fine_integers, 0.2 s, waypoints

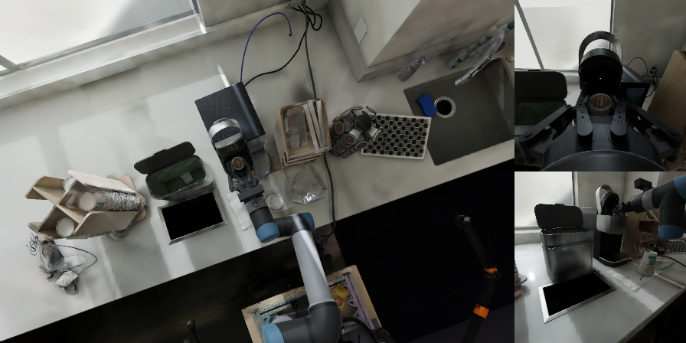R 712 67 316, 96 5 -26, 5 -100 0, 45. Camera 534 61 1531, 11 -4 -99, -35 -93 0
71161,6685,31642,-24738,-609,-18898,4451

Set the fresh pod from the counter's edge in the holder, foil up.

71069,6720,31245,-24738,-609,-18896,5756
